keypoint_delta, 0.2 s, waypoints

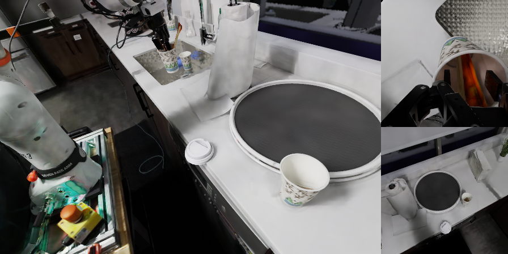R -159 315 867, 14 99 7, 21 -10 97, 50. Camera 476, -11 68 73, 99 16 0

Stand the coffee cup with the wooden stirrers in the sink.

R488506545502501494500501504
